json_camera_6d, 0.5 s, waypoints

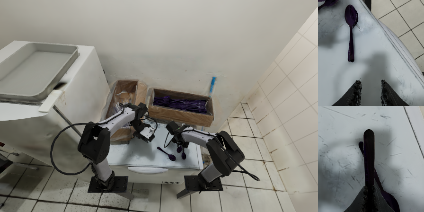R 159 245 899, 24 38 89, 88 31 -37, 7. L -67 206 802, 41 79 46, -61 61 -51, 23. Camera 940, 3 -62 -79
{"right": {"position": [0.159, 0.245, 0.899], "rotation": [0.419, -0.871, 0.258, 0.876, 0.312, -0.368], "gripper": 0.007}, "left": {"position": [-0.067, 0.206, 0.802], "rotation": [0.681, 0.074, -0.729, -0.608, 0.611, -0.506], "gripper": 0.023}}

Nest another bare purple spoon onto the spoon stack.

{"right": {"position": [0.118, 0.238, 0.890], "rotation": [0.002, -0.957, 0.290, 0.996, -0.024, -0.088], "gripper": 0.000}, "left": {"position": [-0.067, 0.206, 0.802], "rotation": [0.681, 0.074, -0.729, -0.608, 0.611, -0.506], "gripper": 0.024}}
